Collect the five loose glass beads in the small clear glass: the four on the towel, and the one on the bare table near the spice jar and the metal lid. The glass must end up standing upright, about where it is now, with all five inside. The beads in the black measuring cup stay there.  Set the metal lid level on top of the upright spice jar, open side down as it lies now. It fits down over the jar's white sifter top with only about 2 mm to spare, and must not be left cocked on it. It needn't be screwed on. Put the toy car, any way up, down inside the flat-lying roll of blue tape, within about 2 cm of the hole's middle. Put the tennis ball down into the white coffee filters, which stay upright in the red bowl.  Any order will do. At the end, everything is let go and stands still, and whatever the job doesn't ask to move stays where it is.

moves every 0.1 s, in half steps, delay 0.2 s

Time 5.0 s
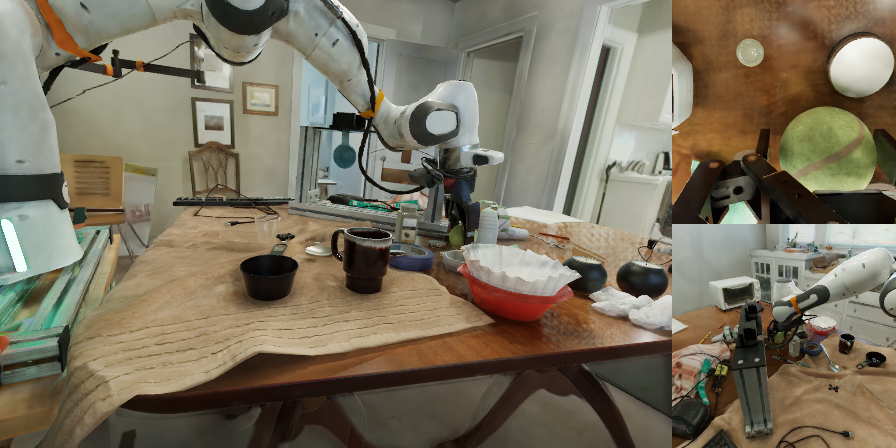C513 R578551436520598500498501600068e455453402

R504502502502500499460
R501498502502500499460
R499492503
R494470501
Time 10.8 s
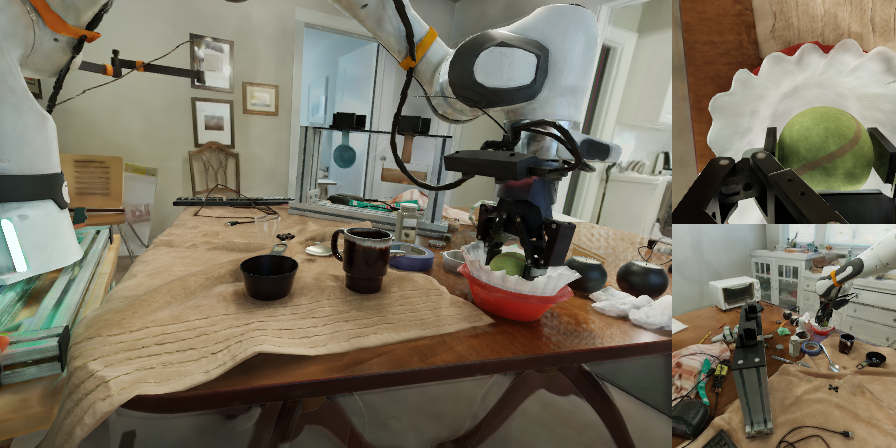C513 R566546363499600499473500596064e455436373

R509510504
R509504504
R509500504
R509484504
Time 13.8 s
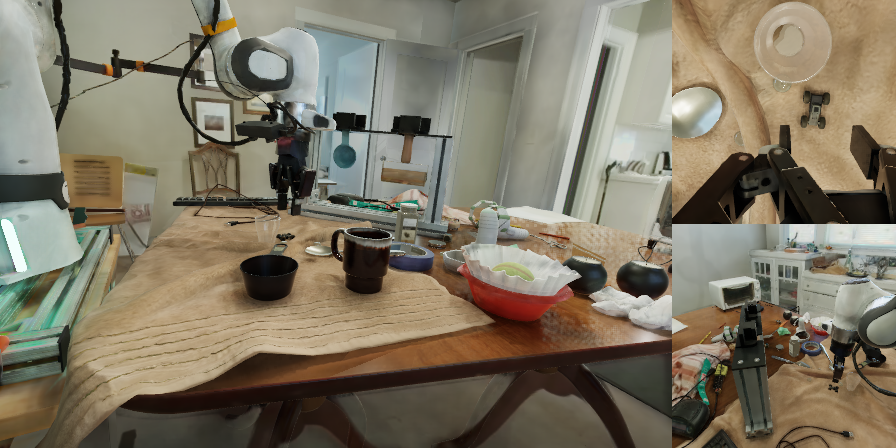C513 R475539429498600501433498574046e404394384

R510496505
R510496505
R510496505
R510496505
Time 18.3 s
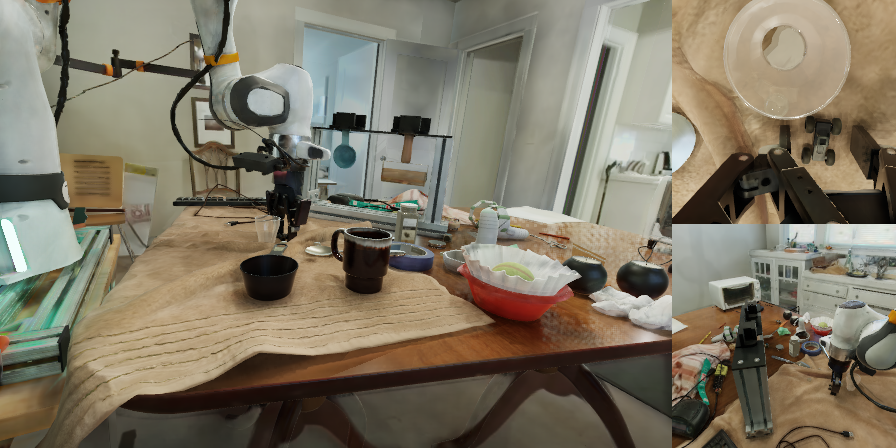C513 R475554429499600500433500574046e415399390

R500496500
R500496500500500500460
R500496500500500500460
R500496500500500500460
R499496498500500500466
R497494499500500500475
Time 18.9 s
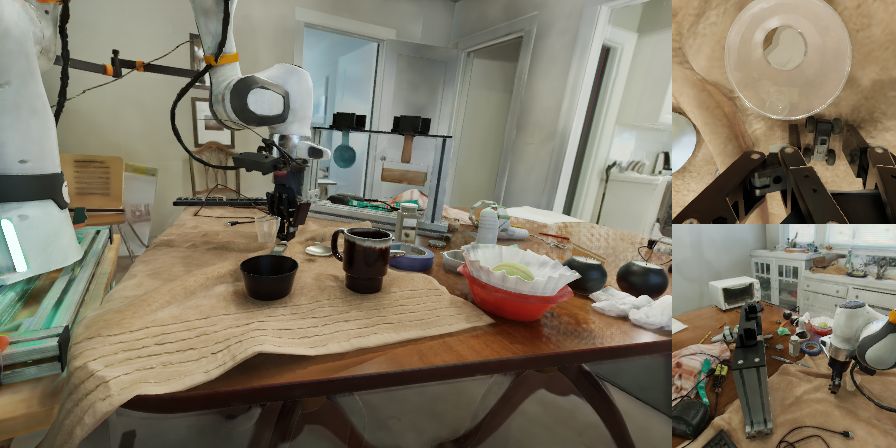C513 R475554429500600500433500574029e415399390

R497492499500500500476
R501472497500500500476
R505452497500500500476
R542434481
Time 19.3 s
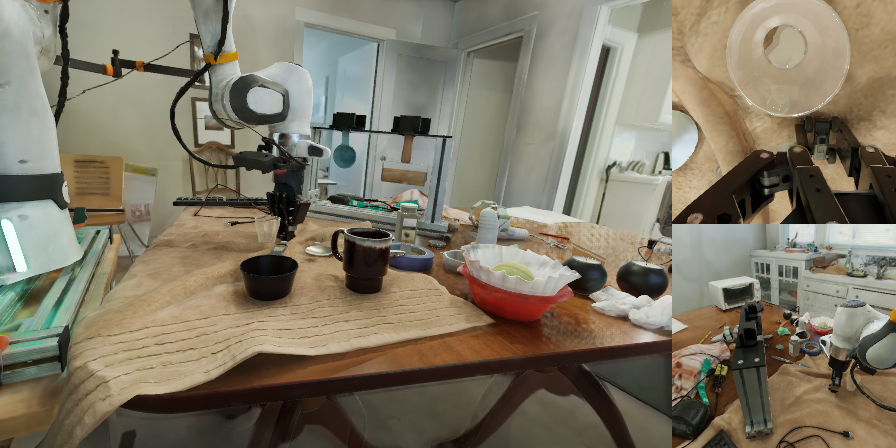C513 R475553429500600500433500574024e414398389

R578422467499502503490
R624434450499504503490
R655450443500506504490
R672470440500506504490
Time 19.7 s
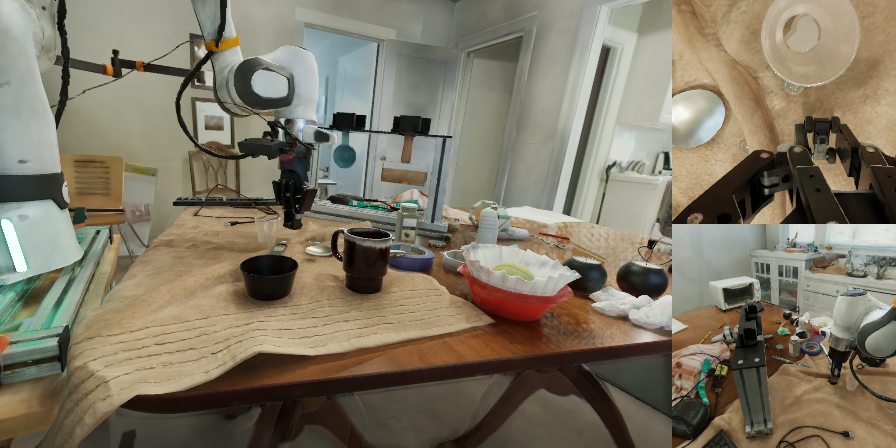C513 R481545427502600500434501575024e411396387

R677488444500504507490
R680502449500504507490
R683510455501504509490
R681518458502504508490
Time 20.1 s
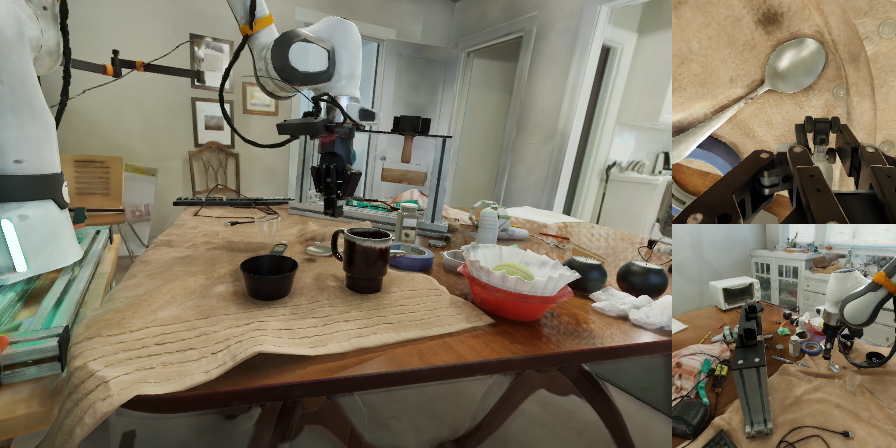C513 R503535416503600499438503579024e415398384

R677524460502504508490
R639542472502500508490
R607558484502498508490
R564558498504496507490
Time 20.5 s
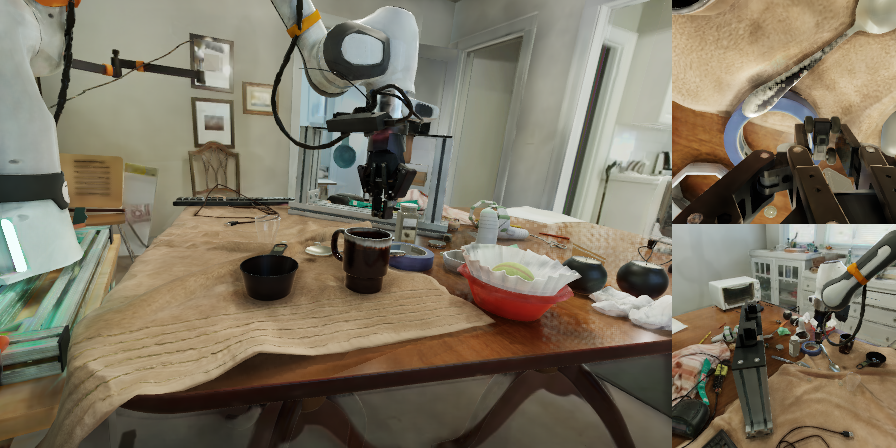C513 R527533408503600498442503581024e426404384

R537548508504496507490
R522532510504496507490
R517522509504496507490
R514516508504496507490
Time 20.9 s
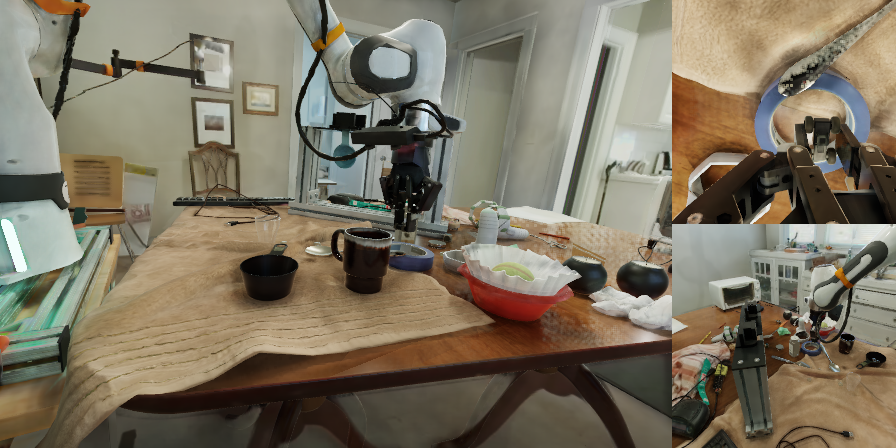C513 R536538406503600498442503582024e434411385

R511518507504496507490
R511518507503496505490
R508516505
R505510504
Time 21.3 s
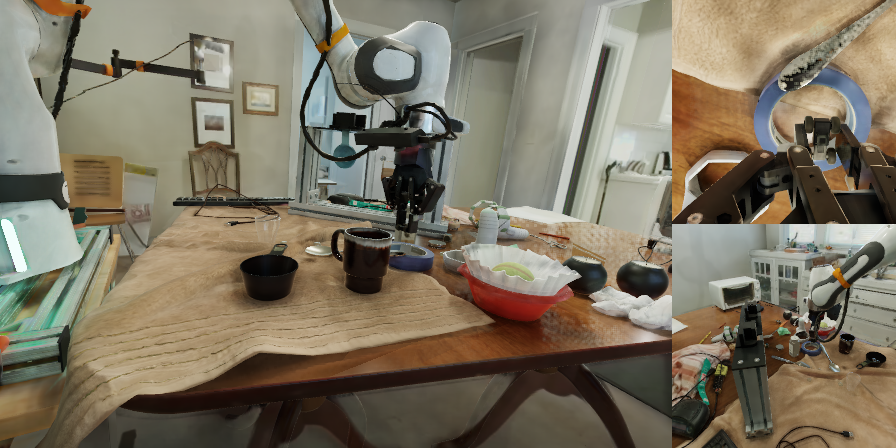C513 R537539406501600499441502581024e436412385

R502504503
hold
R497494502
R496494500
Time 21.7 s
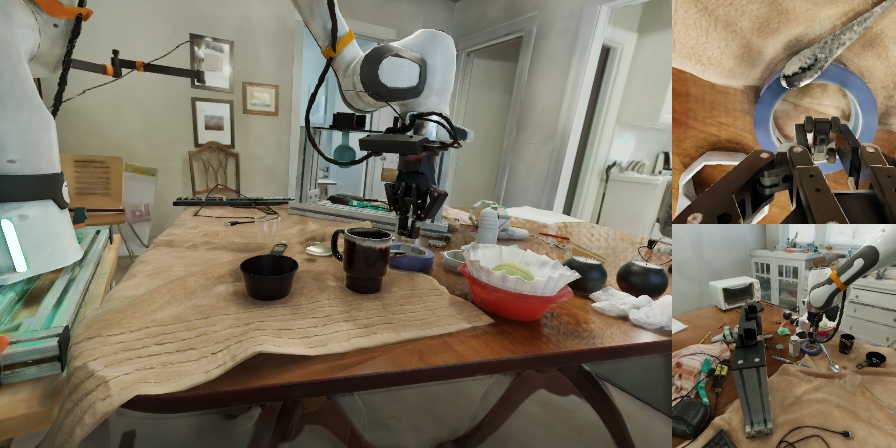C513 R538541407500600499440500580024e438414386

R495496499
R495496499
R495496499
R495496499
R495496499
R495496499
R500510500
R504524502
R505542501
R507560503
R509568504
R514570503
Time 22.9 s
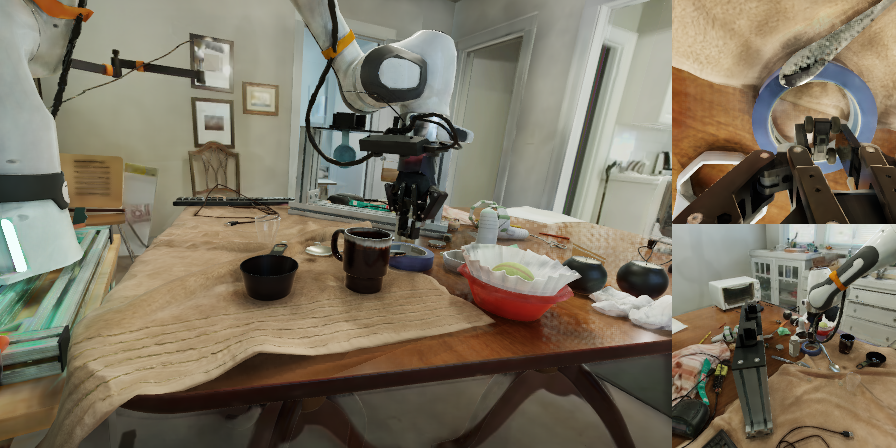C513 R538542407499600499440500580024e439415386

R516560504
R518550503
R519534505
R521524504
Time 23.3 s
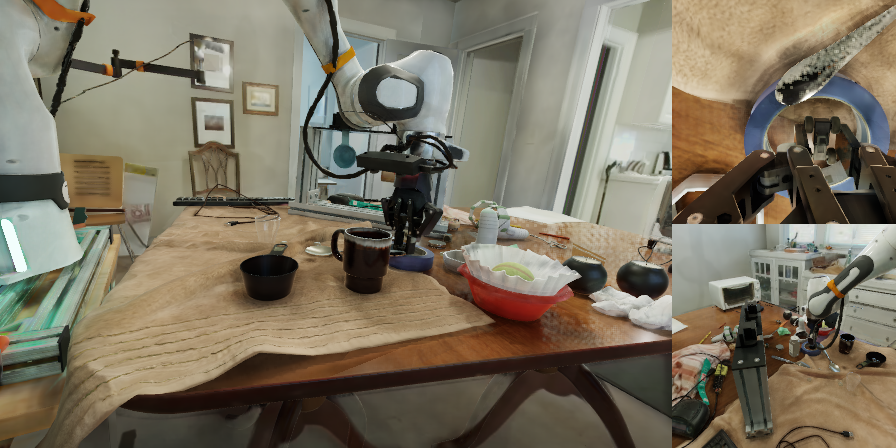C513 R537550407498600499440500580024e441418386

R522516505502502496514
R522514505502502496510
R522514505502502496510
R519514505
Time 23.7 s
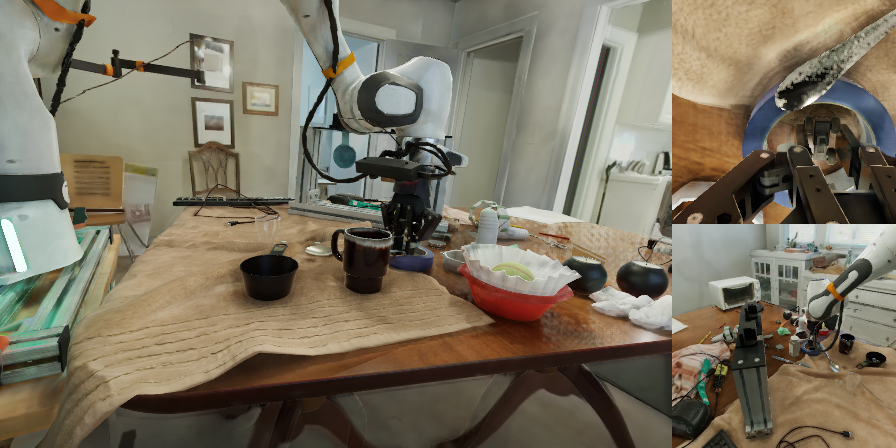C513 R537552407498600499441499580027e442419386

R515510505
R509504504
R503490501
R497478499
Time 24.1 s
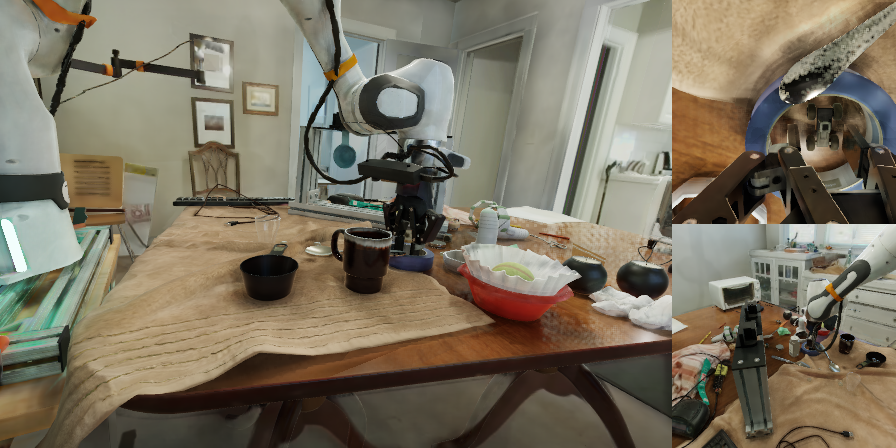C513 R538553407499600500441500581034e443420386

R495462499
R489448497
R486420497
R484396496
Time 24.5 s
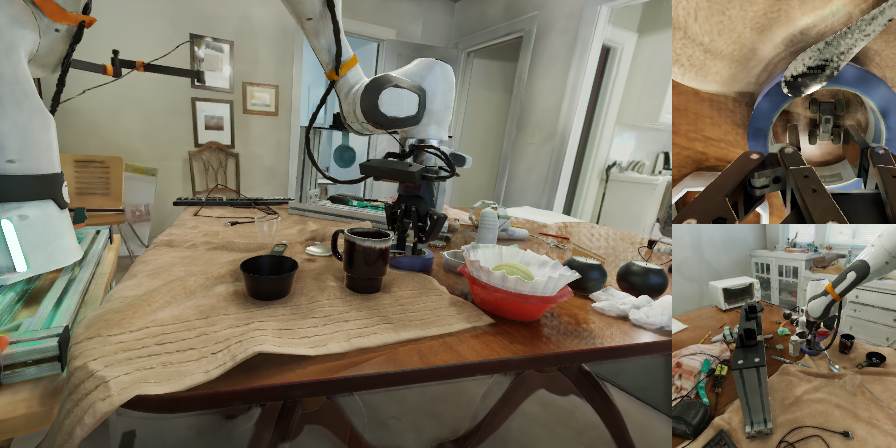C513 R540551408500600500441500581034e443419386

R484364500
R487340506
R506340534498494501521
R525350560500490500521
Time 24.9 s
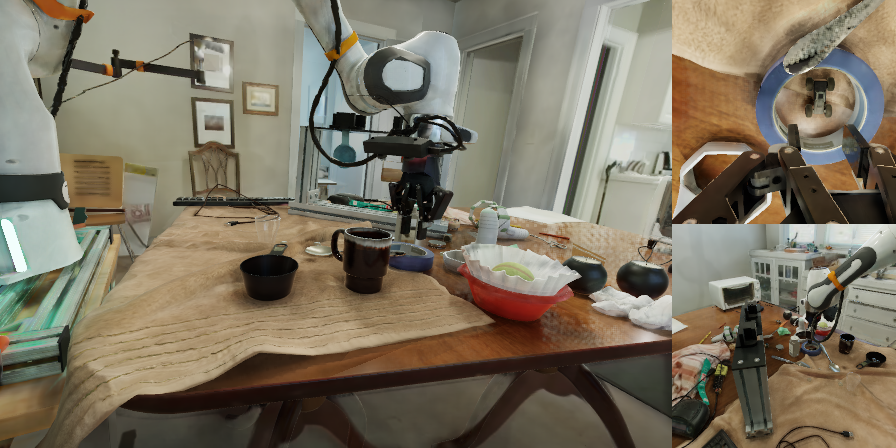C513 R541539408501600501441500581034e439415385

R549390589501484497518
R568426608501480497509
R583470618501476497500
R597504621501474497500
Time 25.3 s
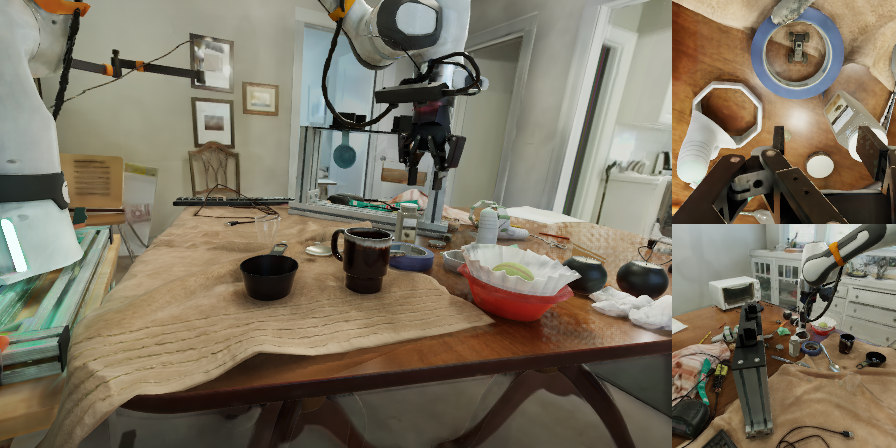C513 R546517417503600503437499578055e435411386

R591562604499480498500
R584606585497488499500
R561636554496492500500
R543648532496496500500
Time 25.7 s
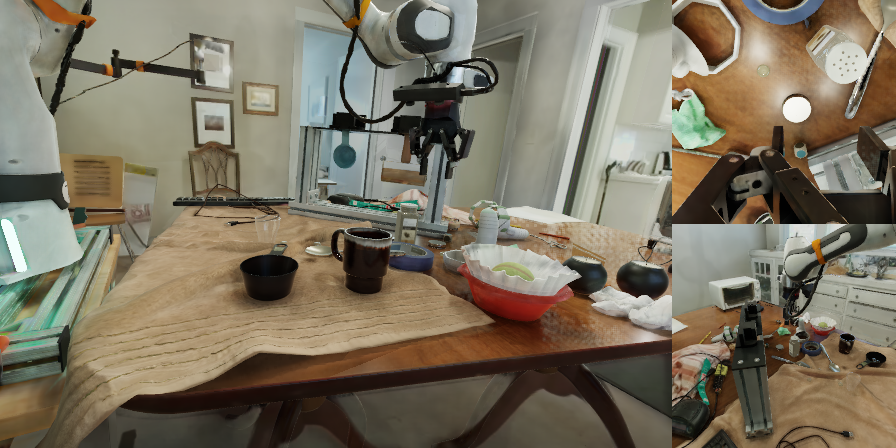C513 R557516435505600507430499571055e443421391

R531622516
R524592509
R519546507496496498500
R515514505495496496500
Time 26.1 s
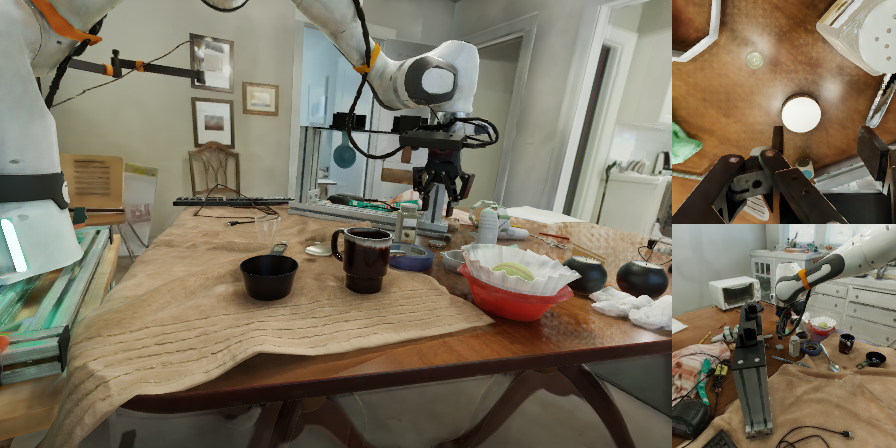C513 R562537440503600507429498570055e451436395

R512494504495496496500
R509490504495498496500
R507492503496498498500
R503496501495498499500
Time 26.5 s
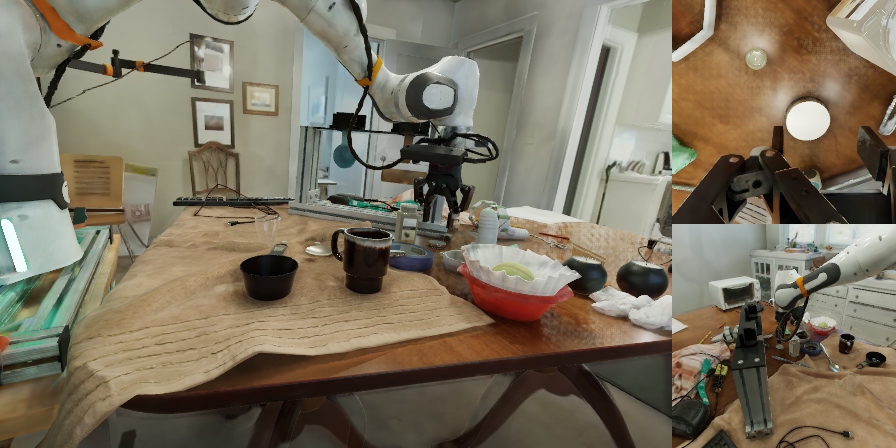C513 R563542440504600507429498570055e453440396

R500500500495498499500
hold
R498502497
R501502495
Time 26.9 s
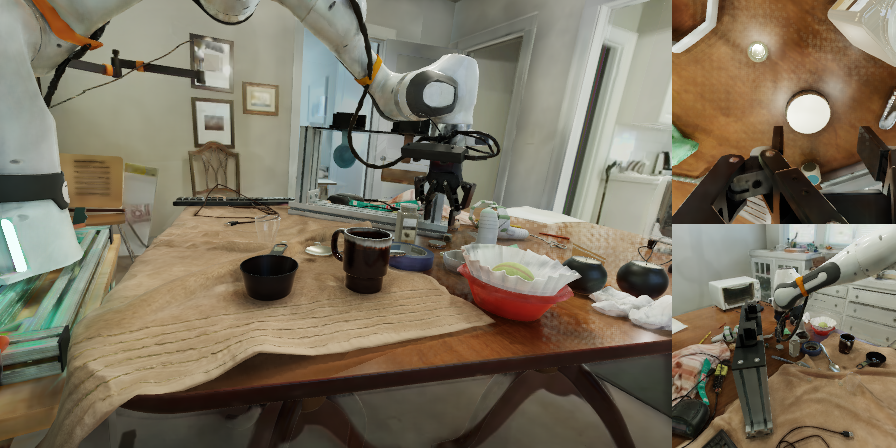C513 R564541441505600507428499569055e453440396

R500500493
R500500496
hold
hold
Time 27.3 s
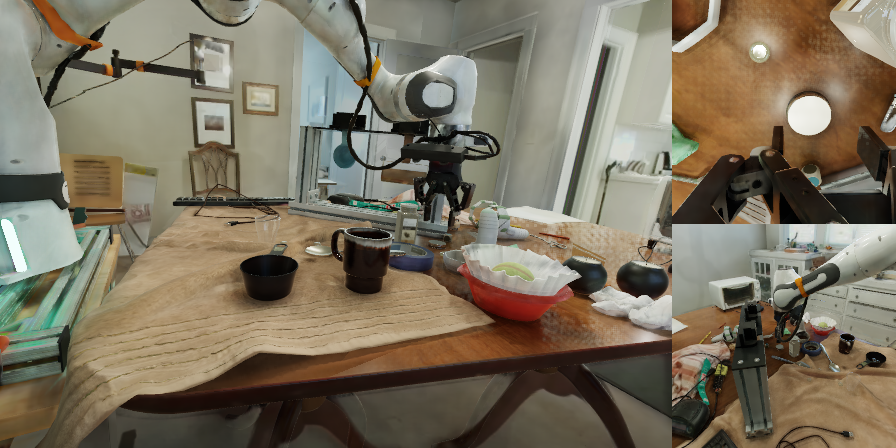C513 R564541441505600505427500569055e453440397

hold
hold
hold
hold
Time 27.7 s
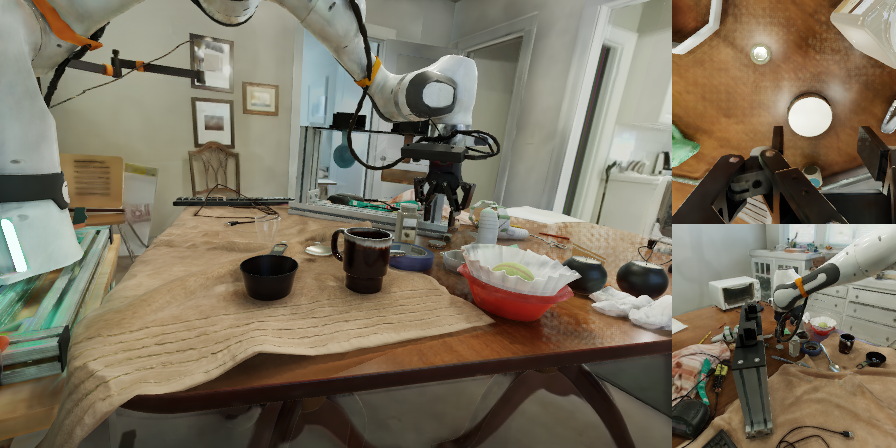C513 R564541441505600505428500569055e453440397

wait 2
R502514499
R503528501
R505546501
R508558502
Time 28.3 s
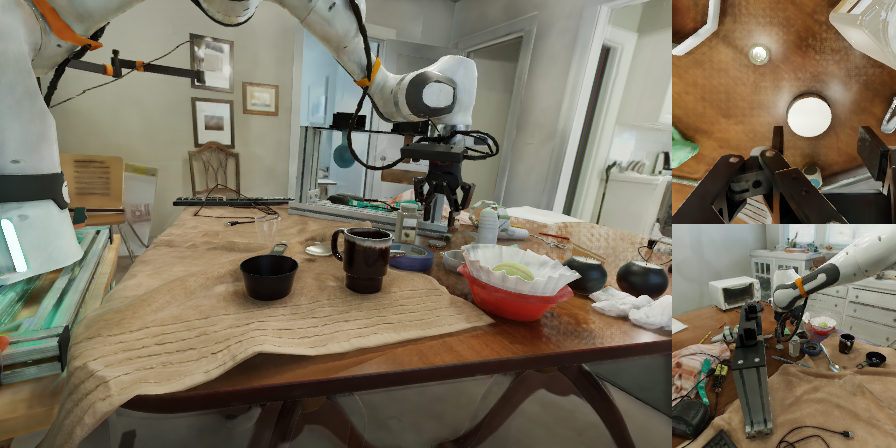C513 R563542441504600505428500569055e453441397

R512556504
R515550505
R516538507
R516528507
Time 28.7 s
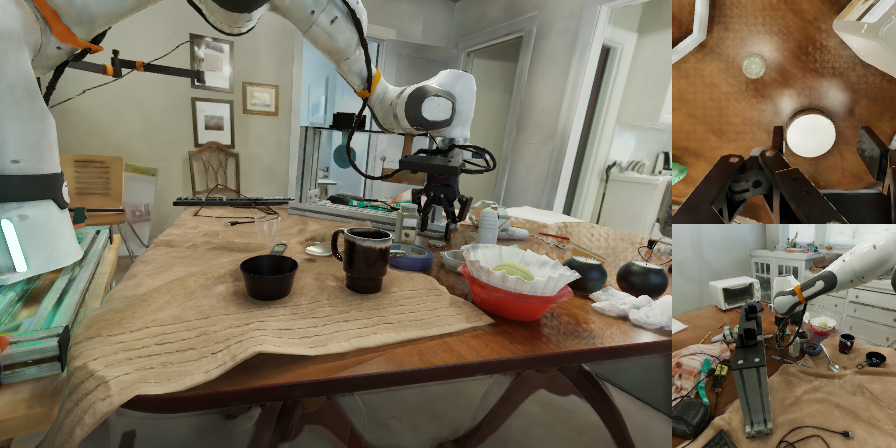C513 R563549440503600504428499570055e454444398

R515518505
R513514506
R512510504
R512508504
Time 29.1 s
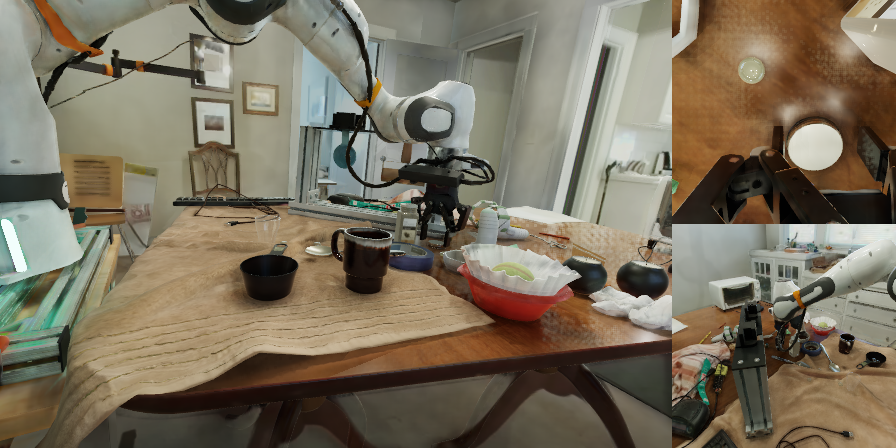C513 R563554441502600504428499570055e455447398

R512506504
R512504504
R512504504
R511504503
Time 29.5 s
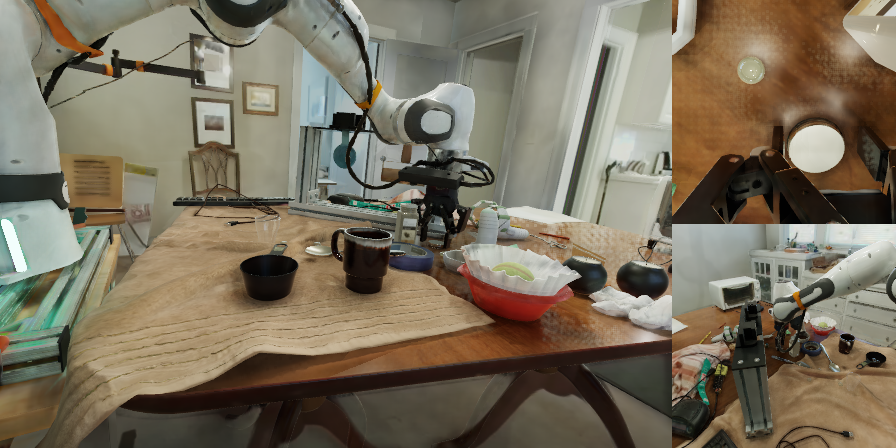C513 R563554441503600504428499570055e455448398

R508504502
R505502501
hold
hold
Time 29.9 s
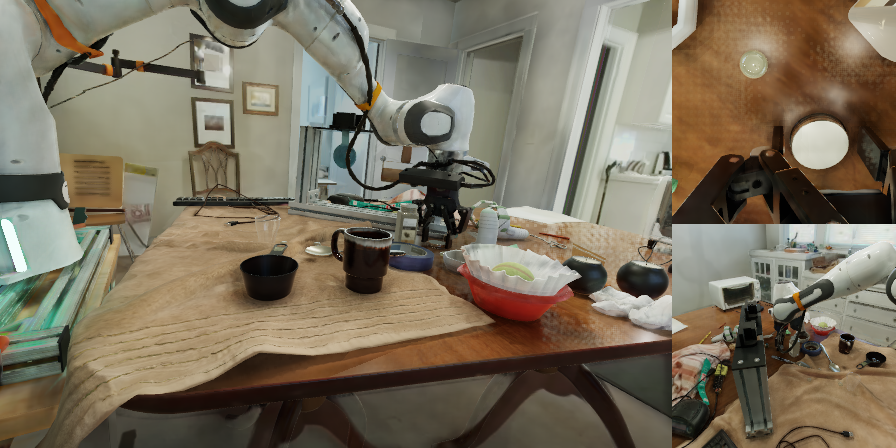C513 R564555441504600505428500570055e455449398

hold
hold
hold
R497500499500498500460
R497500499500498500460
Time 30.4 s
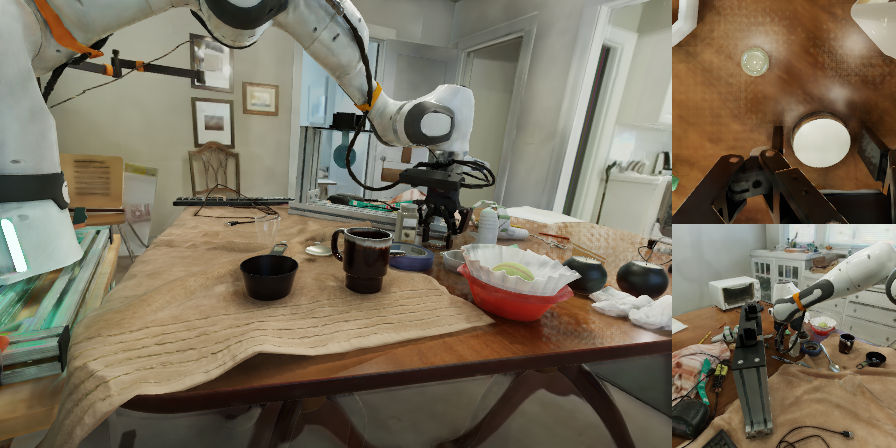C513 R565555441505600505428500570055e455449398

R497500499500498500460
R497500499500500500460
R497498499501500502460
R497494499501500502460
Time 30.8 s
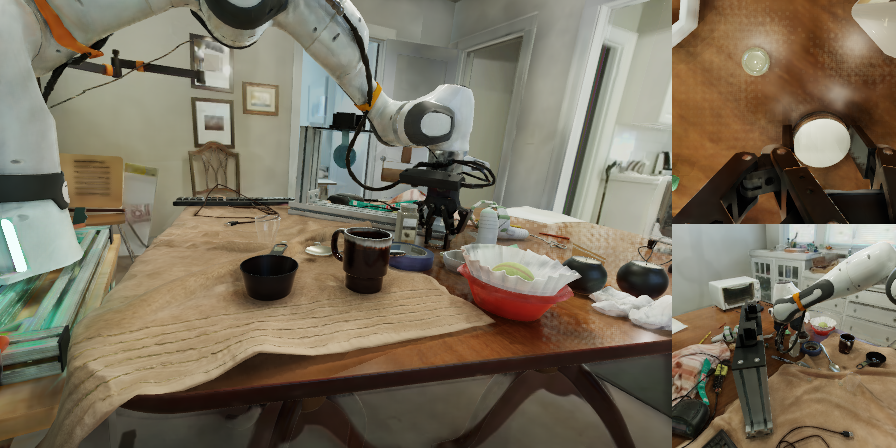C513 R565555441505600505428500569042e455449398

R496472498
R496452498
R492406495
R486368492
R461346486494500509490
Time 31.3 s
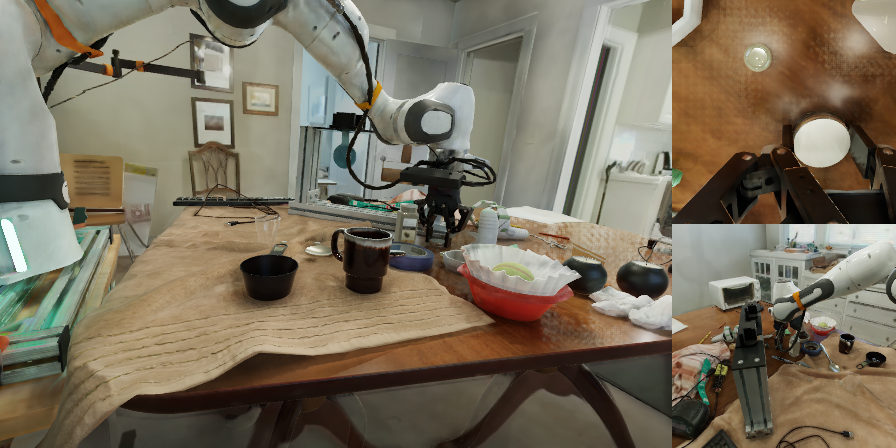C513 R566553441506600505428501569042e455447398

R437338482489500513490
R410376479476500526490
R390416478467502534490
R398460482467502534490
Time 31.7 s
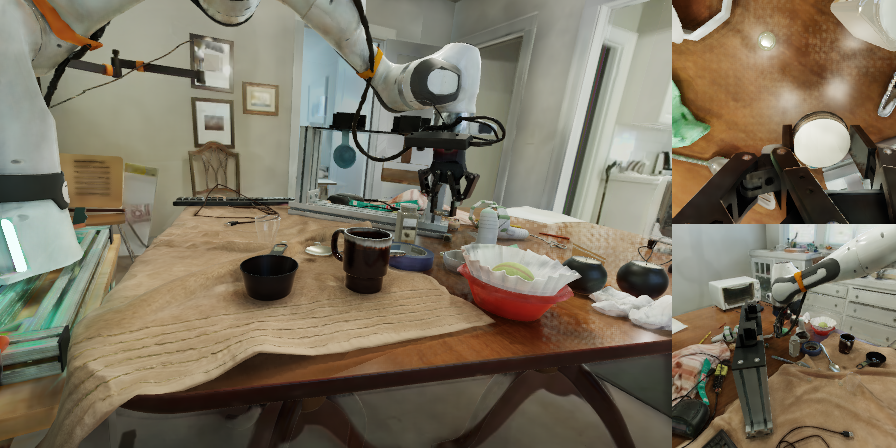C513 R564533441504600503427501569042e452439398

R420486488470502528490
R452498490480504517490
R478502490489504509490
R493502492494504506490
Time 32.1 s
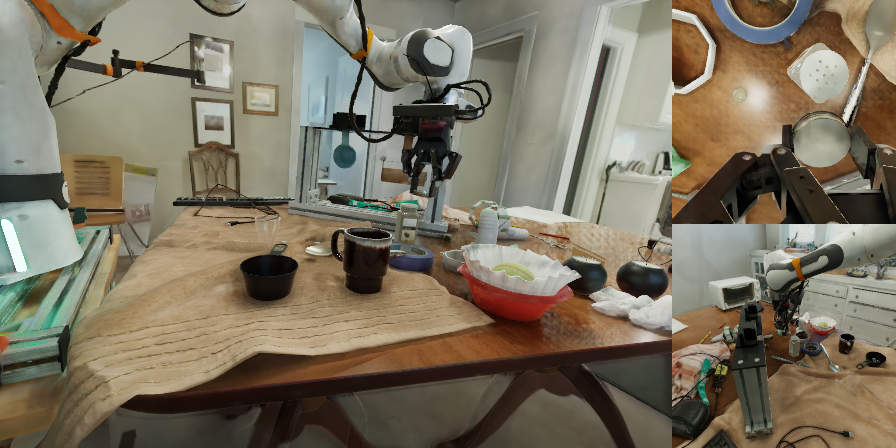C513 R550525439489599488427500568042e449435400

R498498492496504505490
R497496495
R496496498
hold
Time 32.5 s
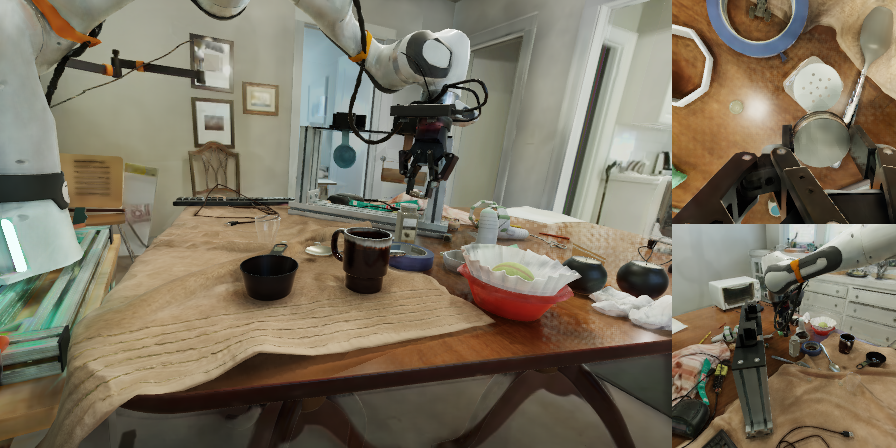C513 R549525438487598485427500568042e449436401

hold
hold
hold
hold
